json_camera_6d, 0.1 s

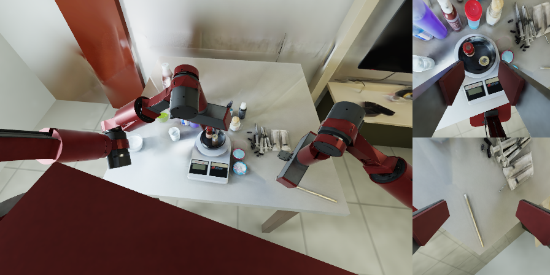R 282 97 673, 11 28 95, 57 -80 17, 92. L 15 -32 699, 21 36 91, 91 26 -31, 45. Base. Head 20 54. Camera 711, 1 -58 -81
{"right": {"position": [0.282, 0.097, 0.673], "rotation": [-0.813, -0.526, 0.251, 0.572, -0.803, 0.170], "gripper": 0.092}, "left": {"position": [0.015, -0.032, 0.699], "rotation": [0.348, -0.895, 0.278, 0.914, 0.257, -0.315], "gripper": 0.045}, "base": [0.000, 0.000, 0.000], "head": [0.341, 0.949]}

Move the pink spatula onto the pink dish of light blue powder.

{"right": {"position": [0.282, 0.097, 0.673], "rotation": [-0.813, -0.526, 0.250, 0.571, -0.803, 0.169], "gripper": 0.092}, "left": {"position": [0.017, -0.028, 0.693], "rotation": [0.458, -0.859, 0.229, 0.851, 0.350, -0.391], "gripper": 0.044}, "base": [0.000, 0.000, 0.001], "head": [0.341, 0.949]}
